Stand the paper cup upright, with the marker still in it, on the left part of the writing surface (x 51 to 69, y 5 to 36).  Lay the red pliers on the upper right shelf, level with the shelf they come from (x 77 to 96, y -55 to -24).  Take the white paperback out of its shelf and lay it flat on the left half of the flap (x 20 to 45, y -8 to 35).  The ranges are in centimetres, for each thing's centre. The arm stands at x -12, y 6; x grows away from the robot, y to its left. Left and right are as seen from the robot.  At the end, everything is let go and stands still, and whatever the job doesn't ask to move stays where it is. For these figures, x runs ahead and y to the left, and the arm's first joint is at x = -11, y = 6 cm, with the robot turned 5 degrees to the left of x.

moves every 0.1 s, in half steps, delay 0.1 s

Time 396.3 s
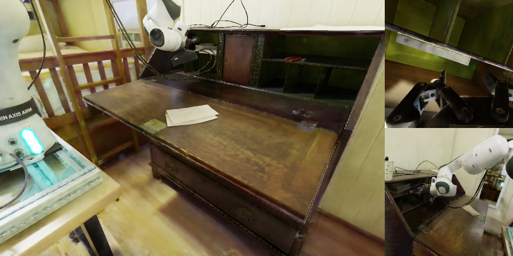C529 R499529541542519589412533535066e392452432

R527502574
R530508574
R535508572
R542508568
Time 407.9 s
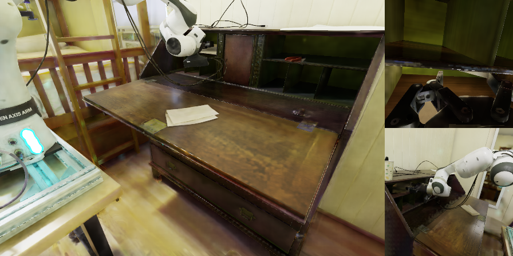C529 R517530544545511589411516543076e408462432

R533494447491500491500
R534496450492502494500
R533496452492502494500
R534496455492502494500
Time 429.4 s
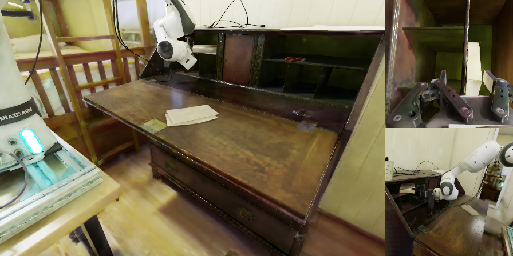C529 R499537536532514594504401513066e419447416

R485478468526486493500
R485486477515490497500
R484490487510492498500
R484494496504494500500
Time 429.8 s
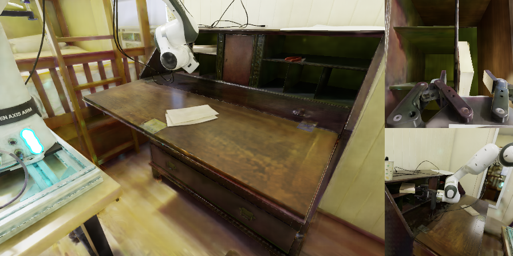C529 R499534532528501596500400501066e422447413

R486494497502494501500
R488496496
R491496495
R494496495
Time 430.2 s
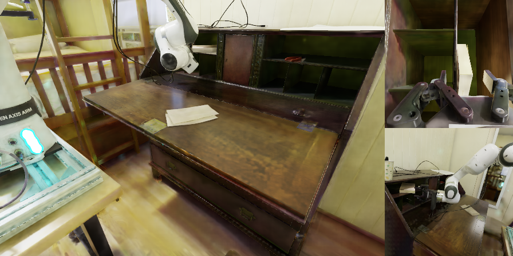C529 R498534532527500596499400501066e422447413

R496496494
R498498495
R499498497
hold
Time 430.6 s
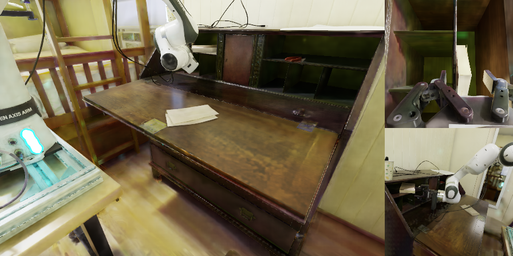C529 R497534531526500597499400500066e422446413

hold
hold
hold
hold
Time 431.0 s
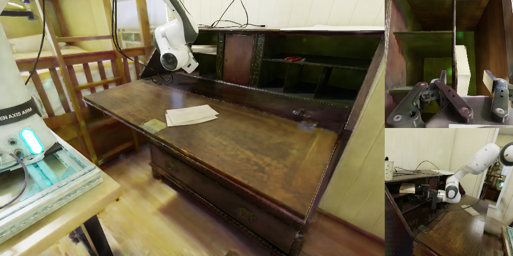C529 R497533531526500597500400500066e422446413

hold
R501502503
R501502507500500500484
R502502510500500500484
R501502512500500500481
R502502514500500500490
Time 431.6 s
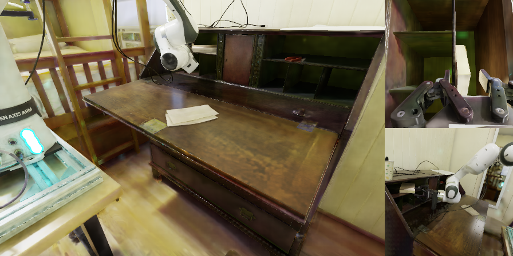C529 R497533531526500597500400500051e422446413

R502502514500500500494
R502502514
R503502513500500500460
R503502513500500500460
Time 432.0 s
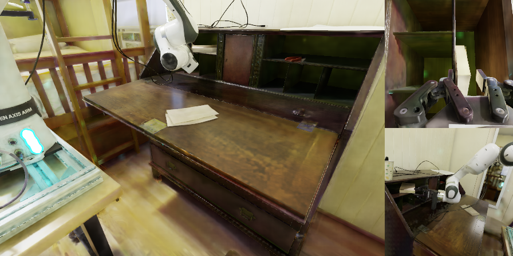C529 R497533532526500597500400500041e422446413

R504502511500500500460
R504504509500500500468e510508498
R505506507498500499477e510508498
R506506505498500499477
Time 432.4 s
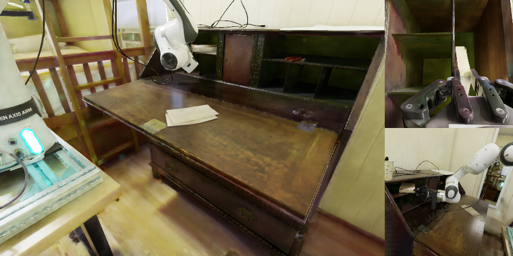C529 R497533532525500597500400500023e422446413

R505502503498502499477
R505500498
R504494493
R501488489
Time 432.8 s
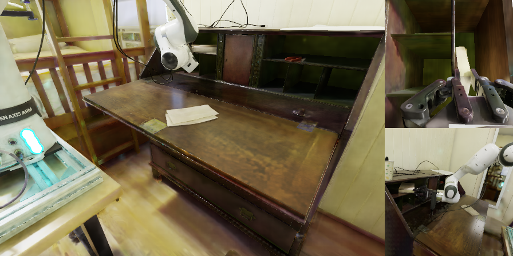C529 R497533533525500597500400500023e423447413

R502486487
R501484485
R500484487
R500484487
R497484487
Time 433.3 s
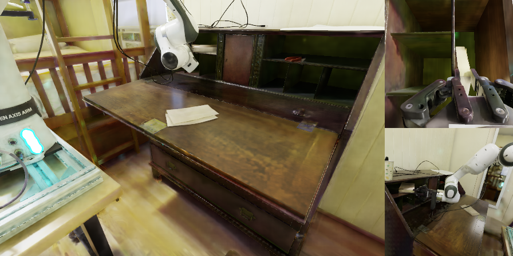C529 R497533533526500597500400500023e423447413

R497484487
R497484487
R496484489
R494486490
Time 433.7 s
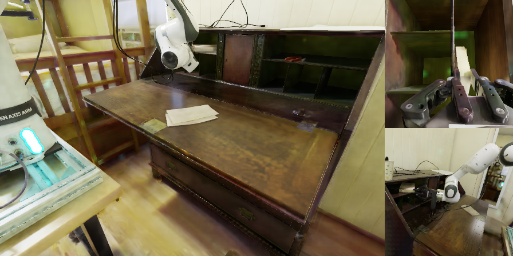C529 R498532533526501597501400500023e423446412

R490490493
R491496495
R493500496
hold
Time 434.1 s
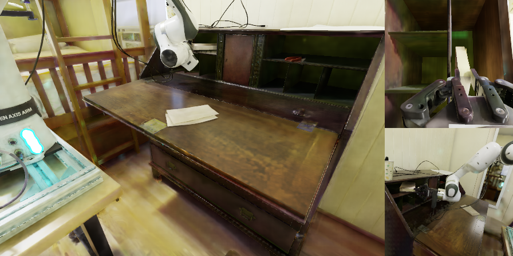C529 R497531532526501597500400501023e422445411

hold
hold
R504498502
R504498502
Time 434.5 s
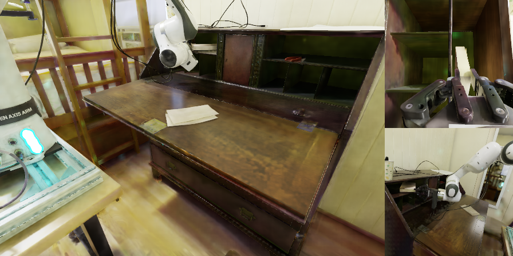C529 R497531531526501597500400501023e422444411

R504498502
R504498502
R503498504
R501498503
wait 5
R494500490500498500490
R484500478500496500490
R456500446500490500490
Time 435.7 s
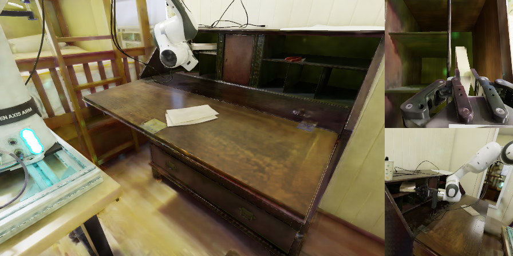C529 R497531531526500597500400500023e422444411

R430498417500486500490
R408494390500484500490
R396488373497482501490
R389484365497482501490
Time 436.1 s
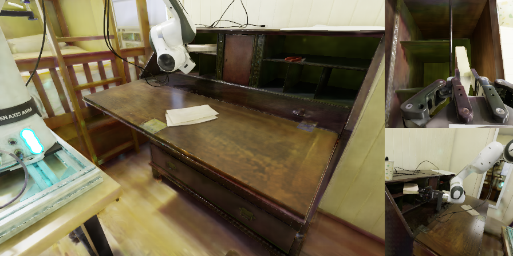C529 R487532521518499598499400499023e421439406

R386480363497480501490
R383478364498480499490
R385480365498480499490
R386490366495480497490
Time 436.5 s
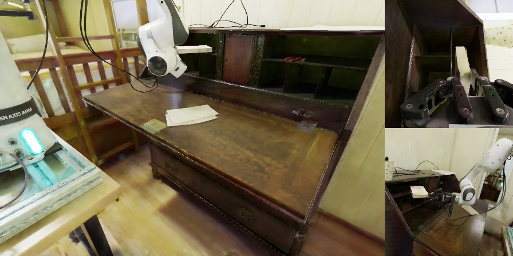C529 R472532503508500600499400500023e417430398

R391498366491480495490
R397514367486480493490
R401524369482478491490
R404532371480478487490
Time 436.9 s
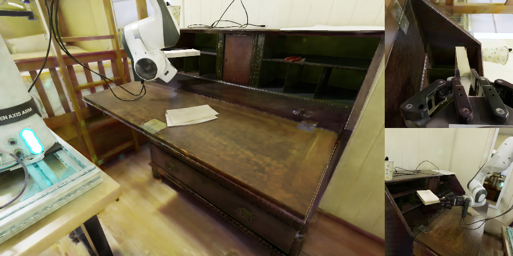C529 R460535486498505600496400505023e413425391

R406536371478476486490
R408540372478476486490
R410542373476478486490
R419546378476480486490
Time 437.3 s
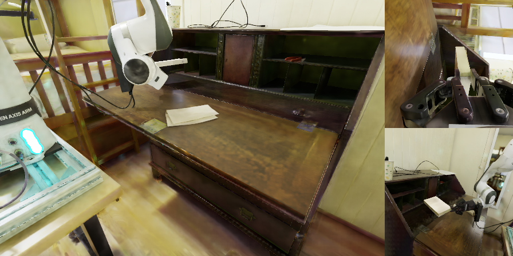C529 R446543468486517598488402515023e411422385

R422550384476482486490
R440556402481486488490
R454562418487490491490
R472562441492496494490
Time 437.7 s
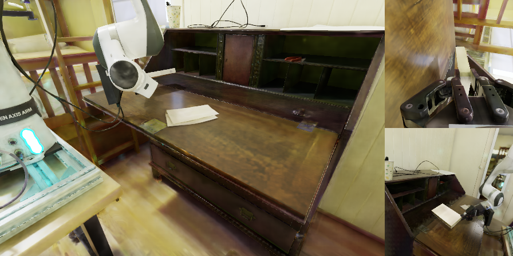C529 R435552452479527594481405523023e410420382

R482564455495498497490
R490554470
R497540480
R503522490
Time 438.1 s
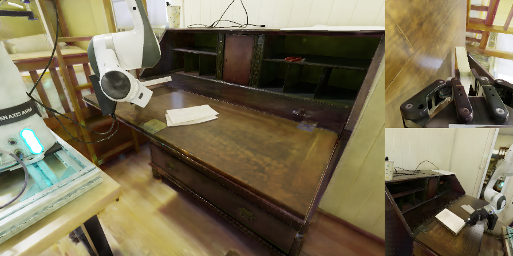C529 R431560446478531593478406526023e414423383

R509510496
R511504496500500500525
R511504496500500500525
R511504496497500501525
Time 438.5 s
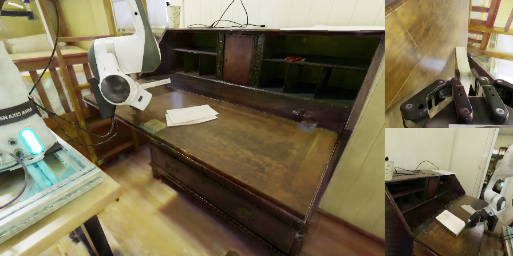C529 R430561446478530593478406526026e416424384

R508506497492500503517
R504510500483502507509
R500514504472504511500
R497514510464504513500
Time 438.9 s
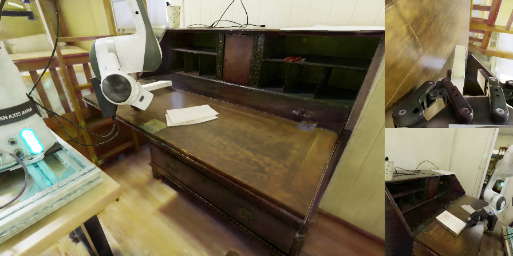C529 R432562445479532592479406528048e416424384

R494508517460506513500
R494500520463506510500
R495494518469508509500
R496492512479508505500
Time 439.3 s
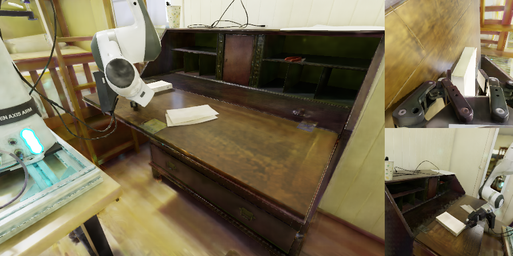C529 R432565446476545586484411542048e411421384

R496492507485508503500
R495496502490508502500
R494498499492508503500
R493498501492508503500
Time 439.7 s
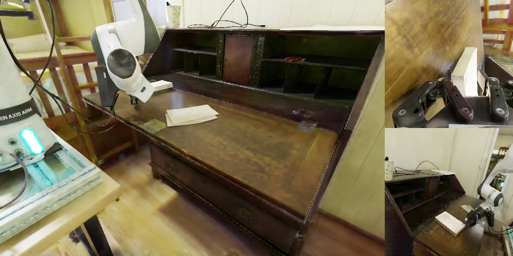C529 R432564447476549584485413547048e407420383

R493498501492506503500
R491496500495504502500
R493494501
R496494500
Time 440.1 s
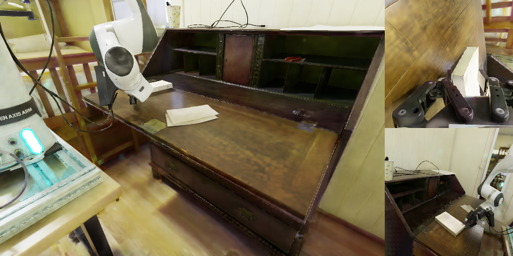C529 R432564447478551583487414549048e406419383

hold
hold
hold
hold
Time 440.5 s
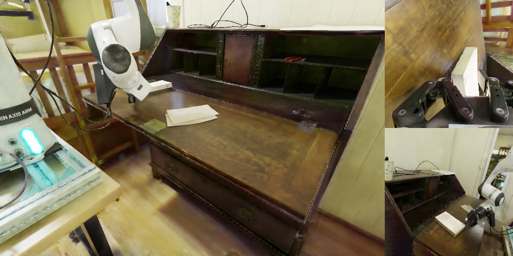C529 R431563447478551583487414550048e405418382

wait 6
R503502495
R504502488
R508502471
R513500453
R515486440500500500508
R513472435500498500508
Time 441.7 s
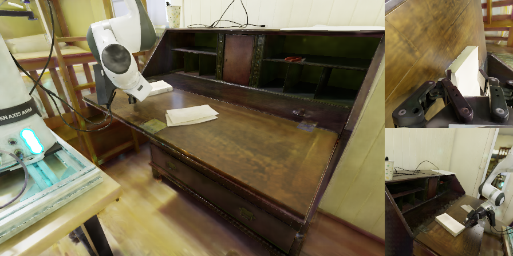C529 R432564445479552583487415550048e404418381

R508428448503498499529
R503386463504498500523
R506362505506494488530
R511354539507490477521
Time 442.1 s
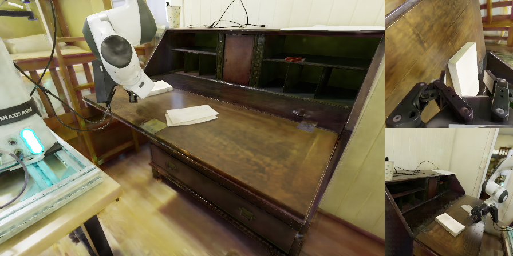C529 R436557439479552582487415551071e399415374

R516366580507486463512
R517382612505480455500
R521394634506478449500
R532402649507478447500
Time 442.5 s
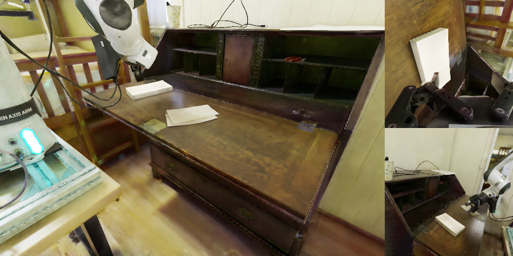C529 R440535453483552584465417544088e383411365

R541406653508478445500
R545412653507478443500
R552416654508478441500
R555420656508476441500
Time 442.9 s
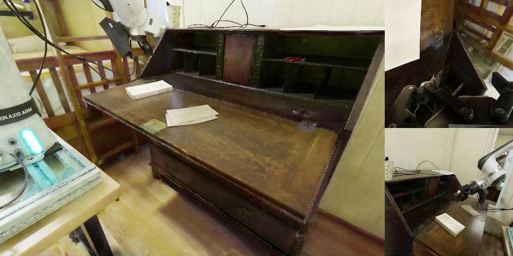C529 R444518476489552585439429536088e380411366

R559430658507476443500
R562438660507478443500
R566448661506480445500
R568456662505482446500
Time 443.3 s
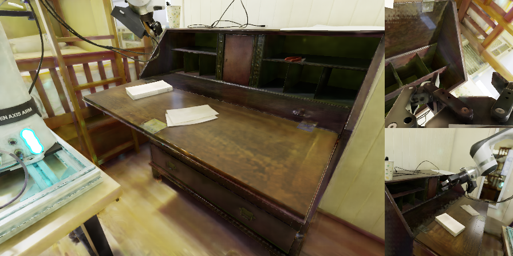C529 R449505495493551586421445526088e382412371

R570466663505484446500
R570472661504484448500
R573480661504486448500
R575486657503488450500
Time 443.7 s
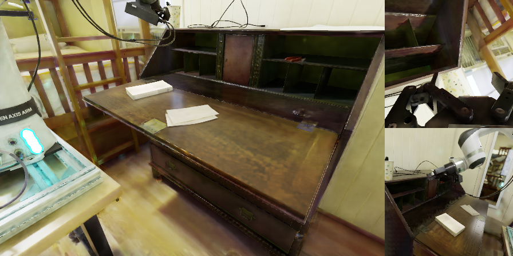C529 R456494520500548588407468517088e390415384

R578490656503488450500
R578492656503488450500
R571500637500490455500
R566506617500492460500
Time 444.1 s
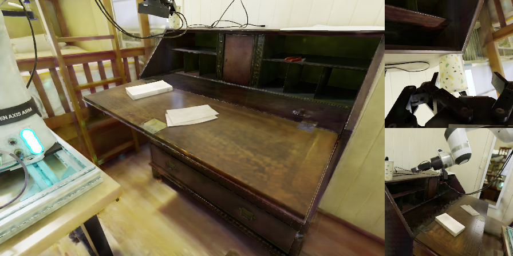C529 R462489537505545589402486512088e396420395

R552514578499494470500
R543518549499496479500
R534520526498498486500
R528518516496498489500
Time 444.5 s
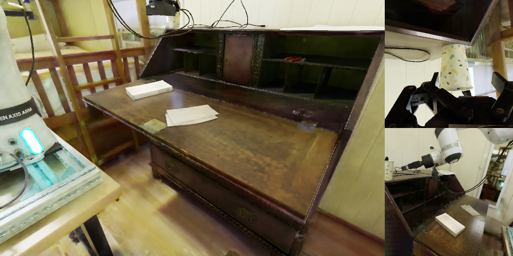C529 R466488548507543590401496510088e400425403

R523518512496498489500
R522520509496498489500
R519520507497498492500
R514516507498498495500
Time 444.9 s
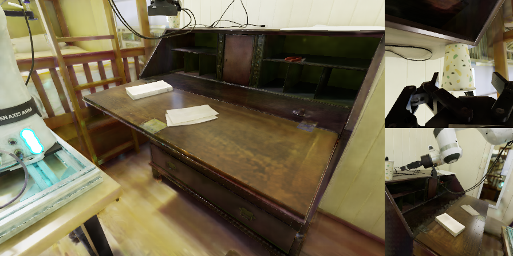C529 R467489549508543590401498510088e401426404

R510508503
R507500499
R504496497
R500496496
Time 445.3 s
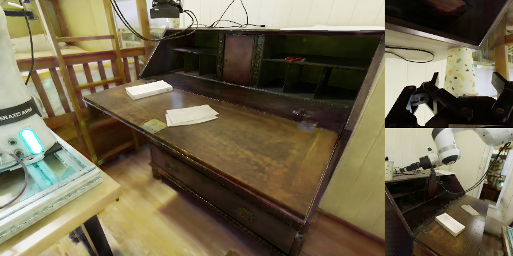C529 R469491550509544589400501510088e402428406

R497498496
R497498496
R497498496
R497498496
R497498496
R497498496
R495498497
R497502505
R498504513
R500512536
R504520558
R507524580
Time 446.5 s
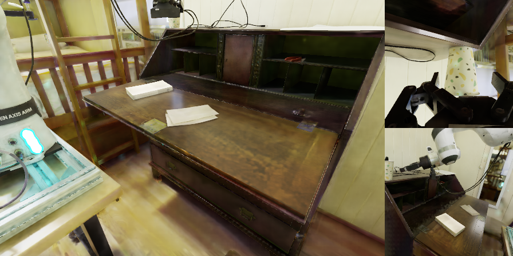C529 R470491551509544589400502509088e403429407

R509528592
R512526596
R516520596
R518514588
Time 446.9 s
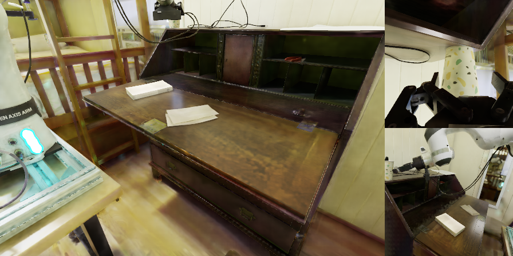C529 R469494562506544589400501507088e405435414

R517510581499506502500
R515508564500506500500
R512506551502506501500
R510504537
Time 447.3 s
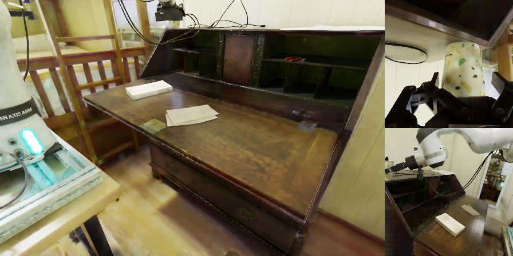C529 R470495569507545589400501507088e406441419

R510504525
R508504520
R505504516
R503506515499504502460
